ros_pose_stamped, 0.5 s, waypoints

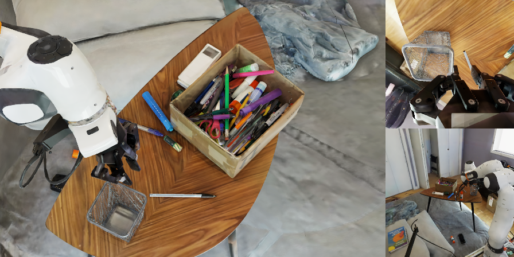R 622 -154 121, 27 -25 -93, 49 87 -9, 27. Camera 726 -559 1106, 3 45 -89, 100 -6 0
pose: {position: {x: 0.6224, y: -0.1542, z: 0.1208}, orientation: {x: 0.240, y: 0.952, z: -0.091, w: 0.166}}
gripper: {position: 0.0266}

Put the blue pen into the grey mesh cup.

pose: {position: {x: 0.6475, y: 0.0009, z: 0.0557}, orientation: {x: 0.215, y: 0.973, z: -0.018, w: 0.083}}
gripper: {position: 0.0261}
